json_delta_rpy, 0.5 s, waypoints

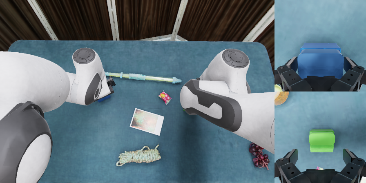R 439 -249 102, 0 0 -100, -98 20 0, 85. L 471 177 20, -1 1 -100, -50 86 1, 85. Camera 168 -1 854, 36 1 -93, 5 -100 1

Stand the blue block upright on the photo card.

{"right": {"position": {"x": -0.6, "y": 0.0, "z": 0.2}, "rotation": {"roll": 0.0, "pitch": 0.0, "yaw": 0.1}}, "left": {"position": {"x": -0.5, "y": -1.4, "z": 0.2}, "rotation": {"roll": -0.5, "pitch": -0.3, "yaw": -0.6}, "grip": 0.53}}
